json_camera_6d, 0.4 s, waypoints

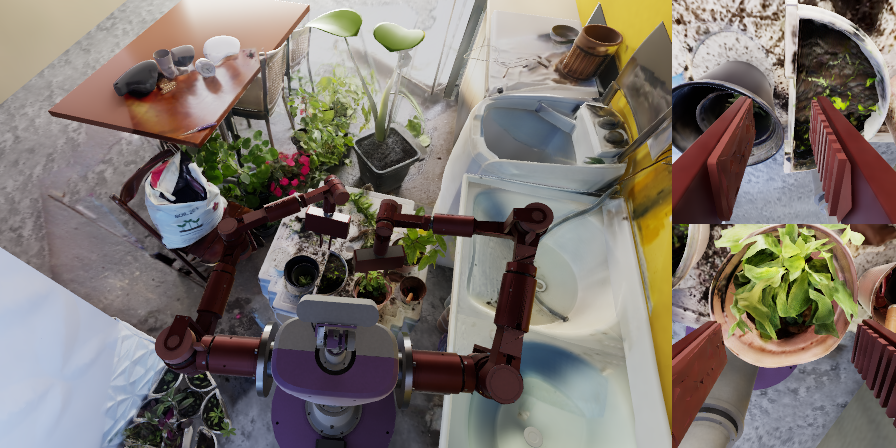R 140 179 1257, 1 55 83, 99 -10 6, 60. L -41 83 1377, -9 75 66, 96 23 -14, 26. Camera 1383, 1 -55 -84
{"right": {"position": [0.140, 0.179, 1.257], "rotation": [-0.115, -0.827, 0.550, 0.993, -0.101, 0.056], "gripper": 0.060}, "left": {"position": [-0.041, 0.083, 1.377], "rotation": [0.257, -0.620, 0.742, 0.962, 0.234, -0.138], "gripper": 0.026}}

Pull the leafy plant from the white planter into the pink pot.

{"right": {"position": [0.140, 0.175, 1.252], "rotation": [-0.111, -0.830, 0.547, 0.994, -0.093, 0.059], "gripper": 0.060}, "left": {"position": [-0.041, 0.083, 1.377], "rotation": [0.257, -0.620, 0.742, 0.962, 0.234, -0.138], "gripper": 0.026}}
